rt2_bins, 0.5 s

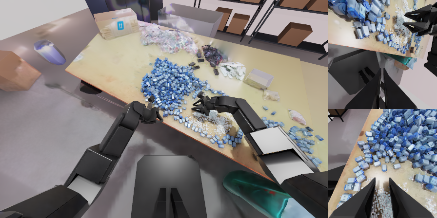R 537 -157 73, 30 68 -67, 92 -40 1, 31. L 428 47 116, 0 -68 -73, -15 -73 67, 5. Base. Camera 220 26 601, 50 1 -87, 0 -100 -1

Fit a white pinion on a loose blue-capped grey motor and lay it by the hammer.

0 137 135 115 128 128 131 172 128 128 128 128 128 128 242 128 128 128
